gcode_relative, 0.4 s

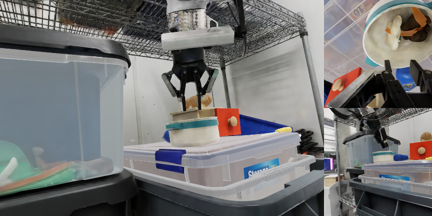R 663 32 353, 38 -23 -90, 52 85 0, 34. Camera 267 334 291, 87 -47 13, -46 -88 -9

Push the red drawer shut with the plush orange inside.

G91 G1 X-3.6 Y-50.3 Z-0.6 A-2.6 B-6.1 C10.7 S45.7
